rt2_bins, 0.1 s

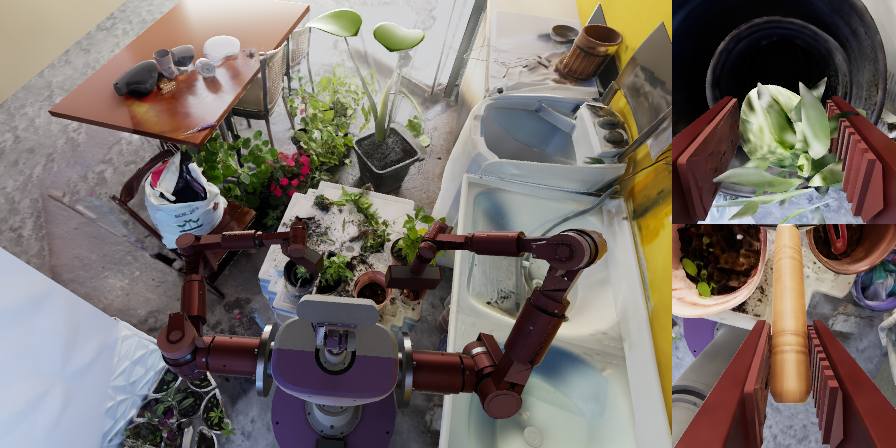R 300 -219 239, 1 4 -100, 7 -100 -4, 15. L 408 149 133, -1 0 -100, -50 -87 0, 40. Camera -193 -12 1383, 55 4 -84, 8 -100 1

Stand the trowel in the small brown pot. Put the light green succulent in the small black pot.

0 131 120 124 126 134 99 255 128 128 128 128 128 128 154
